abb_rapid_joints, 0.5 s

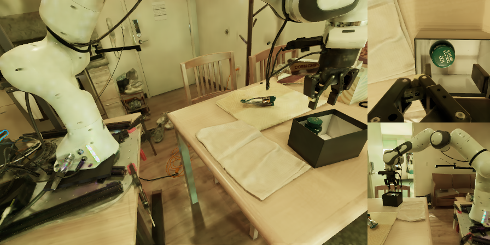R joints -16 47 3 -71 -2 116 78, 726 -176 167, -2 0 -100, 100 1 -2, 58. Camera 278 -572 462, 8 84 -54, 97 -18 -14
MoveAbsJ [-15.5,46.5,2.8,-70.9,-2.2,116.0,77.7], vmax, fine, tool0;
g_MoveTo 58.1;

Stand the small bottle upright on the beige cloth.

MoveAbsJ [-15.5,48.8,2.6,-77.1,-2.2,125.7,77.5], vmax, fine, tool0;
g_MoveTo 57.8;
